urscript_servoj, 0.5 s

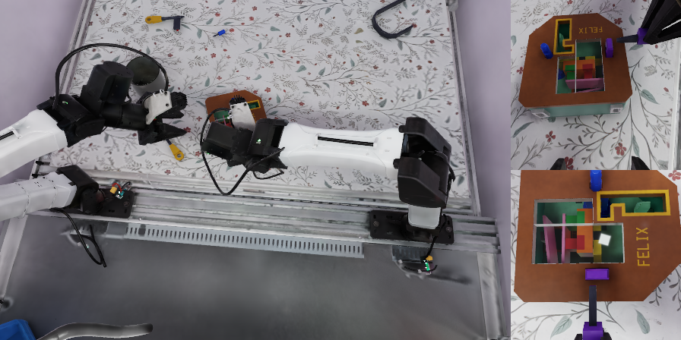R joints 79 115 91 -48 26 57, 156 28 104, 49 19 -85, 32 -95 -2, 11. L joints -34 56 32 -24 28 29, 177 180 133, 22 -72 -66, -96 -27 -3, 41. Camera -154 -21 854, 31 2 -95, 8 -100 1
servoj([1.3799, 2.0117, 1.5913, -0.8397, 0.4568, 0.9921]) # right
rq_move(225) # right
servoj([-0.5956, 0.9839, 0.5659, -0.4166, 0.4901, 0.5060]) # left
rq_move(143) # left

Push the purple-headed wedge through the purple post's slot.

servoj([1.3717, 2.0366, 1.5709, -0.8236, 0.4375, 0.9741]) # right
rq_move(255) # right
rq_move(145) # left
